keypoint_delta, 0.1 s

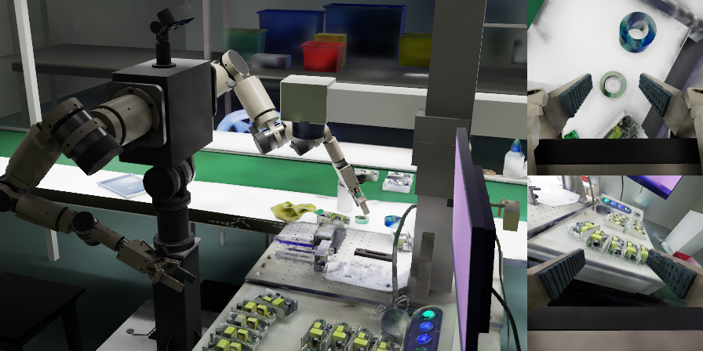R -180 756 1301, 87 38 -33, -22 -29 -93, 76. L 331 803 1885, 45 89 9, 19 0 -98, 61. Camera 833, 0 34 94, 100 0 0

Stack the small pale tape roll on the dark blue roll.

L501500500503500500496500507
